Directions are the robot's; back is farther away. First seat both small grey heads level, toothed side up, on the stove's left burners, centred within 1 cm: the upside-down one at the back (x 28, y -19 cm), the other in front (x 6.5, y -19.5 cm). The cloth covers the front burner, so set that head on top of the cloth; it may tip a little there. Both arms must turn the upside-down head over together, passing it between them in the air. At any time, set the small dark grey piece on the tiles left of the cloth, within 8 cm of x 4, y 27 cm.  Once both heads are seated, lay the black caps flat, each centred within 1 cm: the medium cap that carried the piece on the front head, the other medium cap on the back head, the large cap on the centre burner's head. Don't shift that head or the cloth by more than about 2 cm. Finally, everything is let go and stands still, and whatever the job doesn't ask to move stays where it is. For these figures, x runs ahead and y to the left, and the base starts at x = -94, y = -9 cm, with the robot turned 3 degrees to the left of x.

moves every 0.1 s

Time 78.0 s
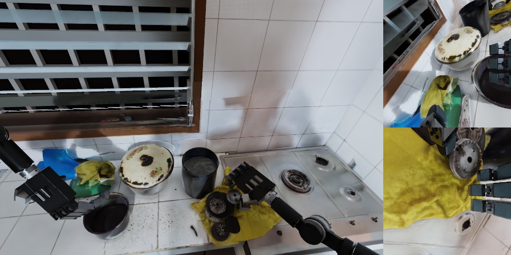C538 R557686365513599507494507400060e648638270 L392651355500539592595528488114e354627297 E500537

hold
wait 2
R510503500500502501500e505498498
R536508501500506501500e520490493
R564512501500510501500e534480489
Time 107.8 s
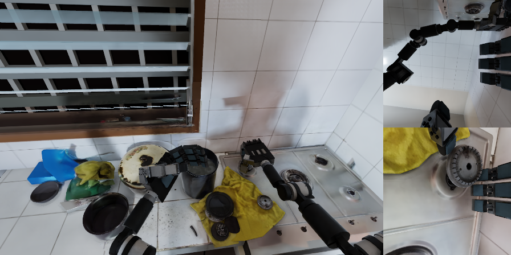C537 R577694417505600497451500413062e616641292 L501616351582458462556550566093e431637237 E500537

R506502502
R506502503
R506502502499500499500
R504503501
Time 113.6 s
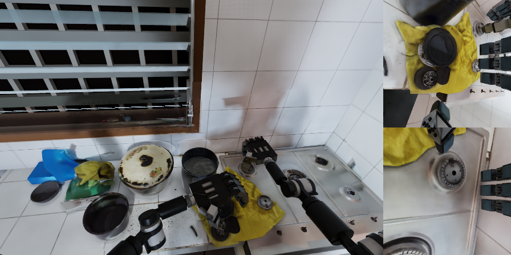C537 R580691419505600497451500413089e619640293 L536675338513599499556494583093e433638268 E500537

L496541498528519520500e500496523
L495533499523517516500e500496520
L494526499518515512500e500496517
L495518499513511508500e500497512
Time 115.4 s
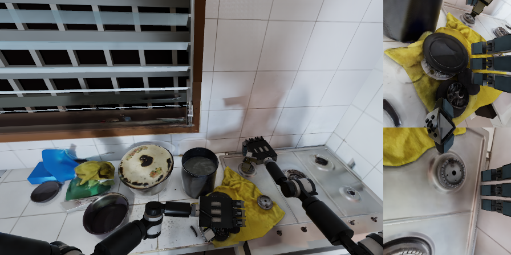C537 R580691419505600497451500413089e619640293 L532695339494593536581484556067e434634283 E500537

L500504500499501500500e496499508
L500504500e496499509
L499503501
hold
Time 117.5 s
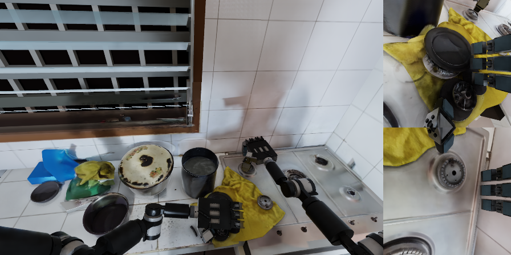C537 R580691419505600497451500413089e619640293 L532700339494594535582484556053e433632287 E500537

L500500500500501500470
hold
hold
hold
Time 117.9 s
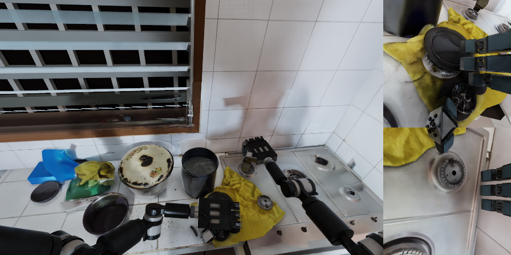C537 R580691419505600497451500413089e619640293 L532700339494593535582484555037e433632288 E500537

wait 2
L500494500
L500488500
L500487500
L500487499
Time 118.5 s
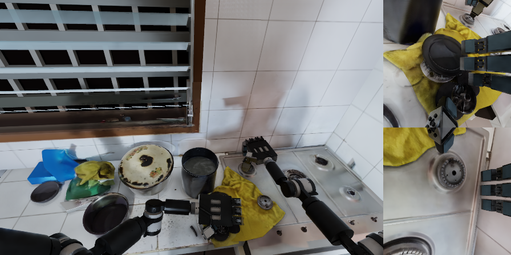C537 R580691419505600497451500413089e619640293 L533694340495594535582483555037e433634286 E500537

L500487500
L500487500
L499489500
L500495500
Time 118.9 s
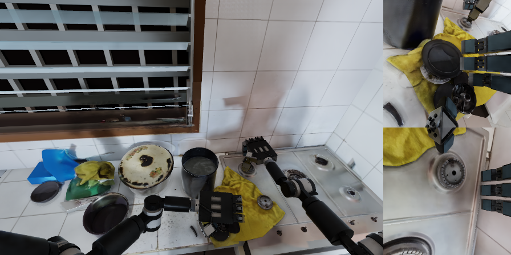C537 R580691419505600497451500413089e619640293 L532689340495593535582483555037e431635284 E500537

hold
hold
hold
L498500501500498499500e499502495
L493499503500495497500e498506486
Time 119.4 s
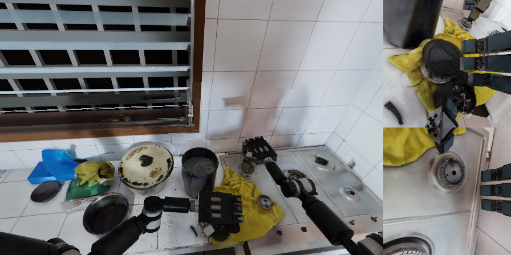C537 R580691419505600497451500413089e619640293 L531690340495593535581483557037e431636281 E500537

L485500506500491495500e496510476
L473502510499486494500e495513466
L458507511499483496500e493513457
L442513511501481498500e491512452
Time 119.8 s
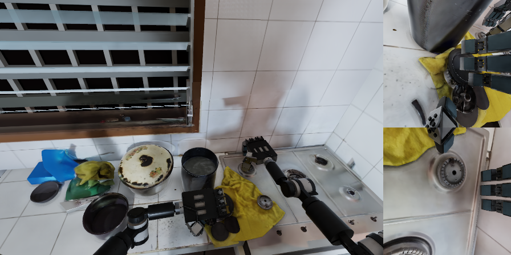C537 R580691419505600497451500413089e619640293 L519691345494594535567478571037e428641270 E500537

L428519508501479501500e489509449
L419521503501480504500e488506450
L418520498502482507500e488502455
L425517494502485508500e490500461
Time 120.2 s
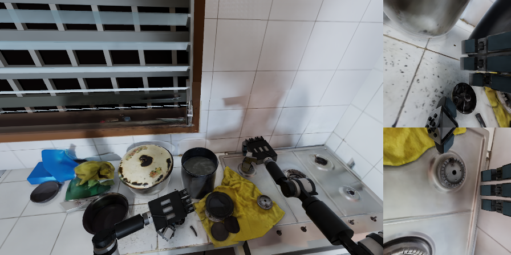C537 R580691419505600497451500413089e619640293 L482699347477591534543478588037e423644248 E500537

L440512492501490507500e492498471
L464506494501494504500e495499483
L487503497e498499493
L499501498
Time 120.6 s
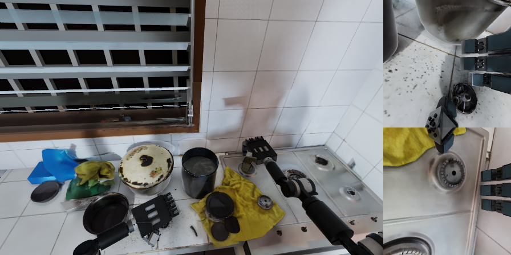C537 R580691419505600497451500413089e619640293 L469701345469589533537479591037e421643240 E500537

L500500500
hold
hold
L500500500500501500531
L500500500500500500531
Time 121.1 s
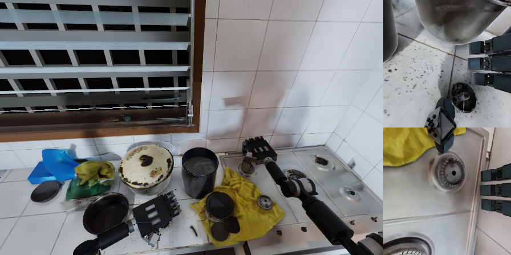C537 R580691419505600497451500413089e619640293 L469701345470589533537479591064e421643240 E500537

L500500500500500500508
hold
hold
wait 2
L499494500
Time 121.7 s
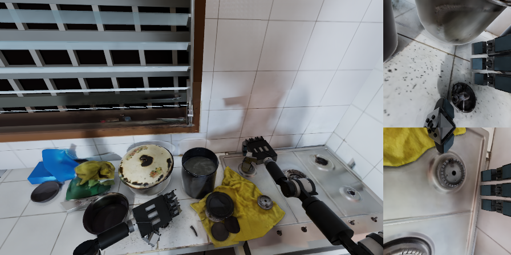C537 R580691419505600497451500413089e619640293 L469701345470589533537479590067e421643240 E500537

L497488499
L496487500
L496487500e486503495
L496487499e483504495
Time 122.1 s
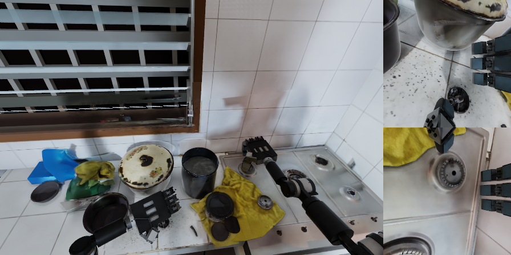C537 R580691419505600497451500413089e619640293 L468695346470589533537479590067e418644239 E500537

L495488499
L496487500
L497489500
L499495499
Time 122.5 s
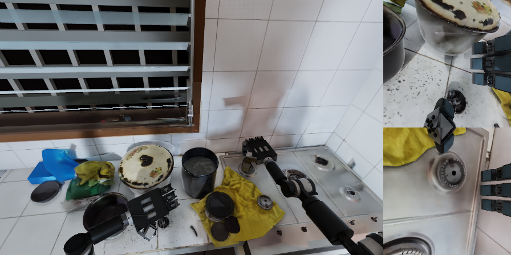C537 R580691419505600497451500413089e619640293 L467690345471589534537478590067e416644237 E500537

Le494501499
Le494502500
hold
hold
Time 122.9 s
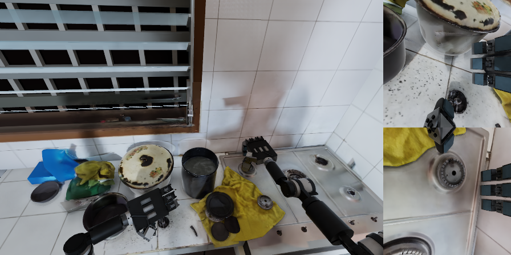C537 R580691419505600497451500413089e619641293 L467690345470589534537478590067e414644237 E500537

hold
R496498499502499500500e501501499
R485493495505498500500e498503494
R473488490509497501500e493507487
R465482484513497502500e490510481
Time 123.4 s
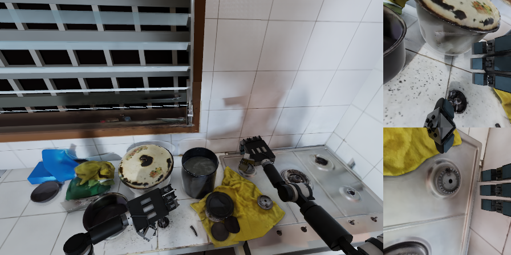C537 R573687416505600508453509412089e617642289 L467690345470589534537478590067e414644237 E500537

R466477478515500501500e488511476
R471475473516504503500e487511472
R480476469514508505500e486511470
R493480467511511504500e487509470
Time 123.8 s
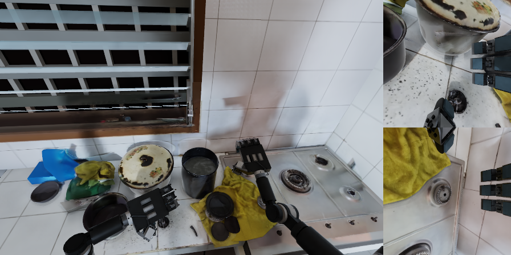C537 R563678407505596528448526419089e612647279 L467690345470589534537478590067e414644237 E500537

R502486467508513504500e488507471
R508492469505513504500e490505475
R510496475503511503500e493503480
R507499485501507501500e496502488
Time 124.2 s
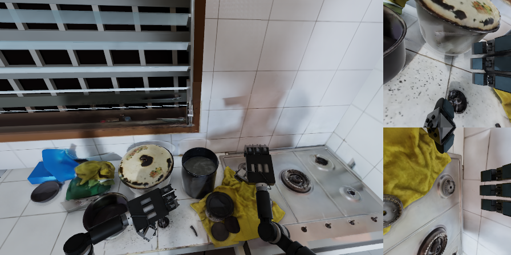C537 R567673393508593536432531434089e608649269 L467690345470589534537478590067e414644237 E500537

R502500494e498501495
hold
hold
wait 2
R497501499499501502500e496500500
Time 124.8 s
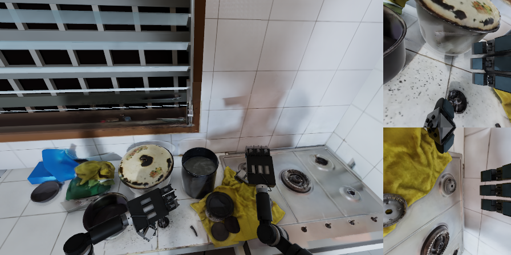C537 R566673392508593535431531434089e606649267 L467690345470589534537478590067e414644237 E500537

R488505494497504504500e485500500
R477509487493509507500e470499499
R467515479488512509500e457496499
R457521469484512510500e451493497
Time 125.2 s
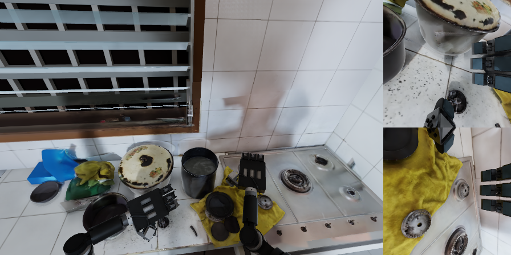C537 R556679385503598521420515442089e593648267 L467690345470589534537478590067e414644237 E500537

R451525460481512509500e449489496
R450524453479509506500e451486496
R452520451479506504500e458486495
R460515458482503502500e467487496
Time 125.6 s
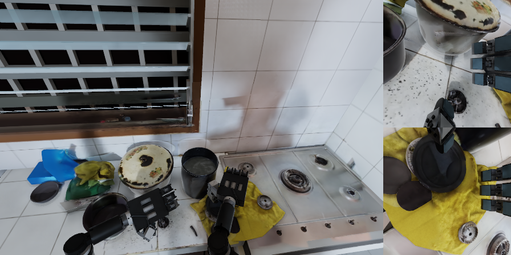C537 R537689365497600491413493451089e575643265 L467690345470589534537478590067e414644237 E500537

R475508473489501501500e480491497
R490502490496501501500e492496499
R498500499
hold
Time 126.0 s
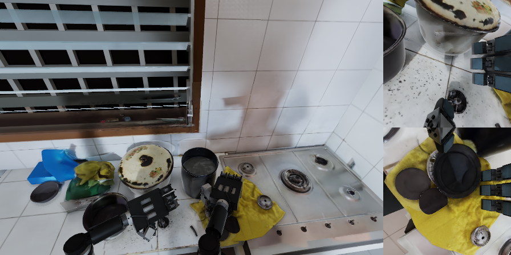C537 R532690361496599484413489453089e570641264 L467690345470589534537478590067e414644237 E500537

hold
hold
R498504501500500500527
R495507503500500501527
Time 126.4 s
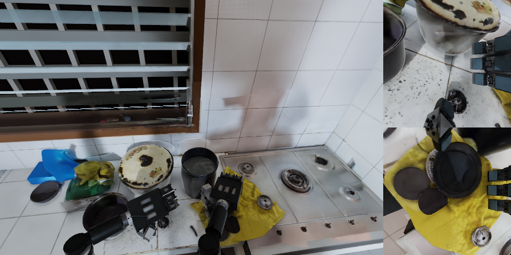C537 R532691361496599484412489453112e570641265 L467690345470589534537478590067e414644237 E500537

R496505502500500501507
R498505501
R499508501
R499508501
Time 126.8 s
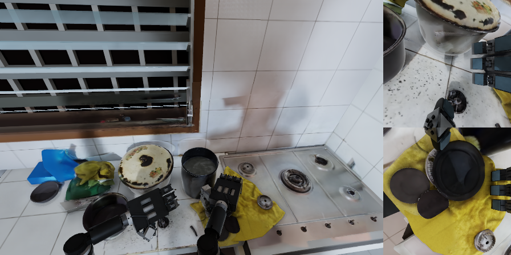C537 R531694362496599484412489454114e569640266 L467690345470589534537478590067e414644237 E500537

R499507500
R499504500
R499503500
R499505500e503501505
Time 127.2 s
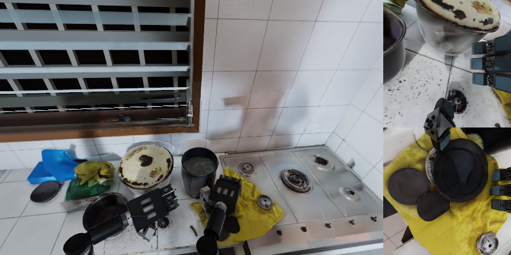C537 R530696361496599484412489453114e568640267 L467690345470589534537478590067e414644237 E500537

R500506500e503502505
R501504501
R501504501
R500504500
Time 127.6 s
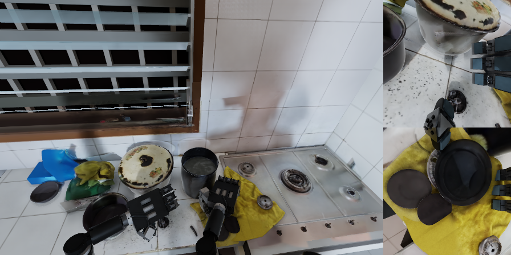C537 R530698362495599484413488453114e569640268 L467690345470589534537478590067e414644237 E500537

R499502498
R499501498501500500500
R499501498
R499501497
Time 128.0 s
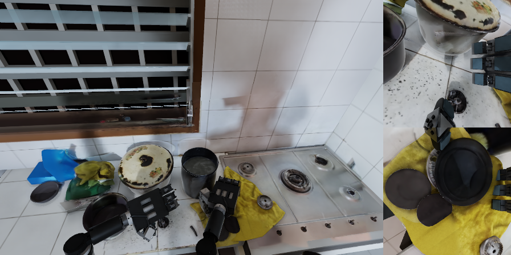C537 R530698362495599485412489453114e569640268 L467690345470589534537478590067e414644237 E500537

R499501497501500500500
R499501498
R499501498501500499500
R499501498
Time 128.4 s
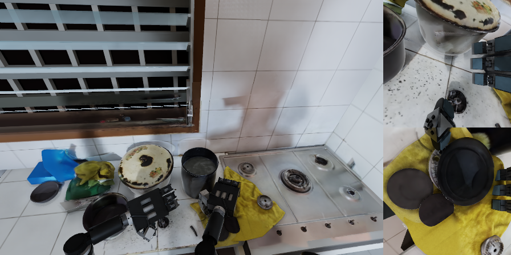C537 R530699361496599487412490453114e568640268 L467690345470589534537478590067e414644237 E500537

hold
R500501499502500499500
R499501499503500499500
R499502499503500499500
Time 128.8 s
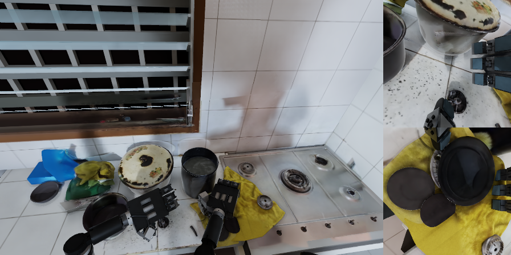C537 R529700360497599490412492453114e567639267 L467690345470589534537478590067e414644237 E500537

R500502499503500499500
R500502499502500498500e500500503
R500502499502500499500
hold
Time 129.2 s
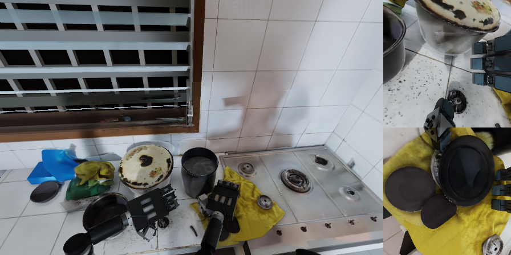C537 R529700359498600493412495452114e567639268 L467690345470589534537478590067e414644237 E500537

hold
hold
hold
R500500500500500500495
